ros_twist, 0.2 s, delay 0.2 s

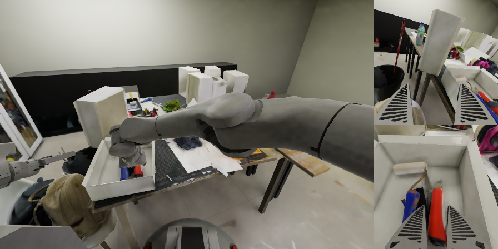R 312 272 43, 52 15 -84, 27 -96 0, 52. L 262 574 142, 90 -18 -40, -7 -96 28, 113. Base. Camera -235 22 590, 87 1 -50, 1 -100 0

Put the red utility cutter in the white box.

right_twist: {linear: {x: -0.011, y: 0.004, z: 0.129}, angular: {x: 0.00, y: 0.02, z: 0.00}}
right_gripper: {position: 0.053}
left_twist: {linear: {x: 0.000, y: 0.000, z: 0.000}, angular: {x: 0.00, y: 0.00, z: 0.00}}
left_gripper: {position: 0.114}
cmd_vel: {linear: {x: 0.000, y: 0.000}, angular: {z: 0.00}}
